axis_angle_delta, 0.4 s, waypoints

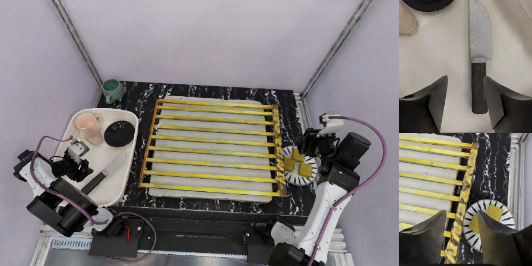R 300 -380 301, 89 14 -43, 16 -99 1, 43. L 216 455 120, 60 -40 -69, -60 -80 -6, 53. Camera -88 -7 985, 49 1 -87, 5 -100 2

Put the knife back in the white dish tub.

right position: 0.0 0.0 0.0; gripper: 4.2
left position: -0.9 -1.2 8.3; rotation: -0.69 0.72 0.04 2.6; gripper: 5.4
